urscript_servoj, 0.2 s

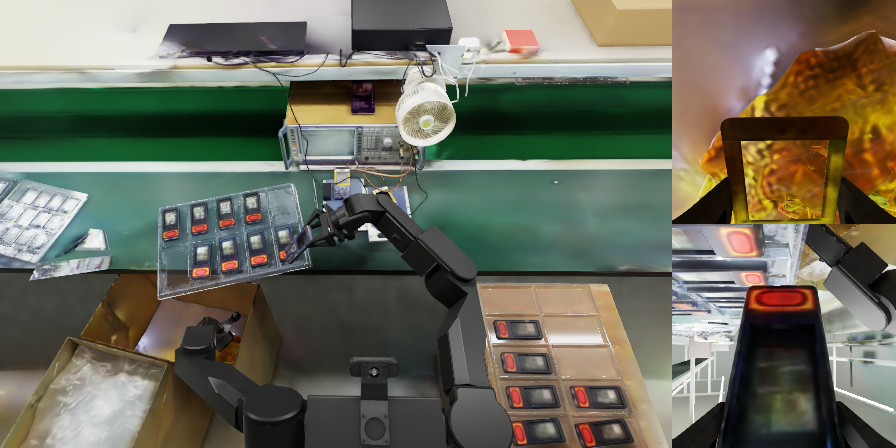R joints -83 2 68 -49 90 -59 -51, 489 164 898, -23 85 -47, -97 -26 0, 53. L joints 43 -45 -94 29 48 -30 -16, 380 533 344, 14 8 -99, -67 -73 -16, 52. Camera -123 48 1860, 56 3 -83, 2 -100 -3
servoj([-1.4537, 0.0304, 1.1866, -0.8616, 1.5649, -1.0227, -0.8917]) # right
rq_move(119) # right
servoj([0.7424, -0.7780, -1.6352, 0.5075, 0.8383, -0.5212, -0.2818]) # left
rq_move(121) # left

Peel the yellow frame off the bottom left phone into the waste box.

rq_move(149) # right
servoj([0.7173, -0.7294, -1.6398, 0.4394, 0.8317, -0.5326, -0.2527]) # left
rq_move(128) # left
